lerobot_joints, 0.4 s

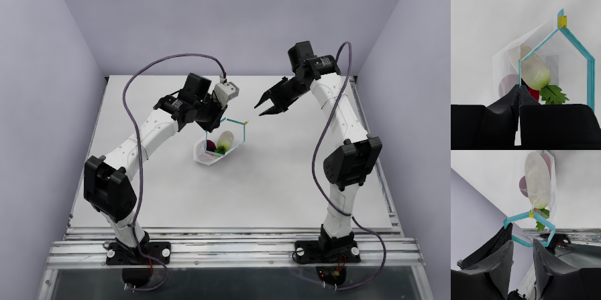R joints 15 116 126 -78 -27 66, 393 -92 258, 20 52 -83, -66 -56 -50, 26. L joints -31 99 92 -41 13 13, 369 49 213, 45 -53 -72, -76 -65 0, 1. Camera -170 29 967, 50 -1 -86, -1 -100 0
{"right_j1.pos": 14.7, "right_j2.pos": 116.1, "right_j3.pos": 126.4, "right_j4.pos": -78.3, "right_j5.pos": -26.9, "right_j6.pos": 66.0, "right_grip.pos": 29, "left_j1.pos": -31.3, "left_j2.pos": 98.5, "left_j3.pos": 91.8, "left_j4.pos": -41.0, "left_j5.pos": 12.6, "left_j6.pos": 13.3, "left_grip.pos": 2}

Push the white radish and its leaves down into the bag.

{"right_j1.pos": 14.7, "right_j2.pos": 115.7, "right_j3.pos": 126.2, "right_j4.pos": -77.7, "right_j5.pos": -27.0, "right_j6.pos": 66.1, "right_grip.pos": 29, "left_j1.pos": -31.3, "left_j2.pos": 98.5, "left_j3.pos": 91.8, "left_j4.pos": -41.0, "left_j5.pos": 12.6, "left_j6.pos": 13.3, "left_grip.pos": 0}
